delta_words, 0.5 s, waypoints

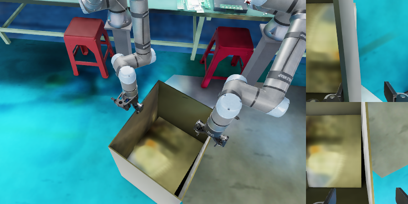R 256 865 375, -2 100 2, 82 3 -58, 87. L -104 998 619, 2 100 -1, -82 2 57, 62. Camera 1555, 1 83 56, 100 -1 0

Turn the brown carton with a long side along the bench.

R right 0 open 1 L down 9 tipaway 0 open 1
